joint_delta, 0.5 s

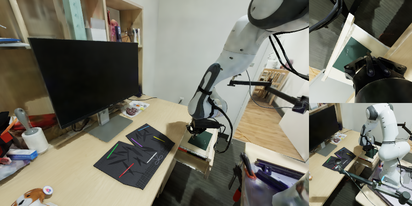R joints -32 38 -1 -135 10 174 12, 393 -275 -13, 1 0 -100, 80 59 1, 1. Camera 277 390 526, 49 -75 -45, -82 -57 6

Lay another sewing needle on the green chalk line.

R749370447471507380769499
